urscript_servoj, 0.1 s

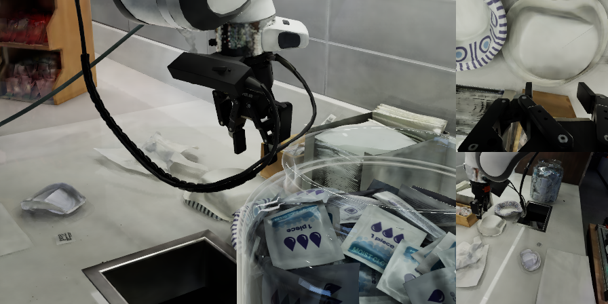R joints 10 34 3 -92 -3 135 0, 714 157 68, 14 3 -99, -23 97 0, 61. Camera 228 -569 406, 48 80 -36, 86 -52 0
servoj([0.1660, 0.5987, 0.0564, -1.6009, -0.0550, 2.3644, -0.0014])
rq_move(77)

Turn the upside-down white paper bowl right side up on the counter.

servoj([0.1687, 0.6749, 0.0538, -1.5523, -0.0583, 2.3815, 0.0017])
rq_move(76)
